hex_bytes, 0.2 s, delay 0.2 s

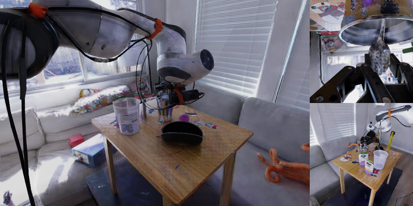R 23 249 765, -41 52 75, -88 -2 -47, 35. Camera 400, -1 39 92, 100 2 0

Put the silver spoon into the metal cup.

8058058037F67FF800FFE
